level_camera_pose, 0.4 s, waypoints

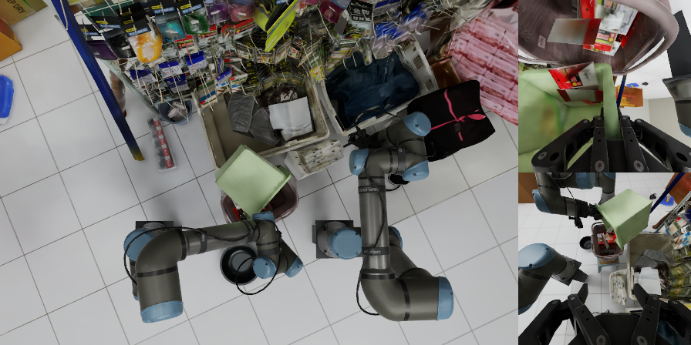R 326 1402 180, -48 85 -22, -39 2 92, 88. L -61 1563 -2, -62 43 66, -70 8 -71, 23. Camera 2106, 0 100 9, 100 0 0
R582851295452585478461502592088 L485891250438543566430508429023

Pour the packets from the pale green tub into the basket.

R582850295 L487891248434532568430507429000
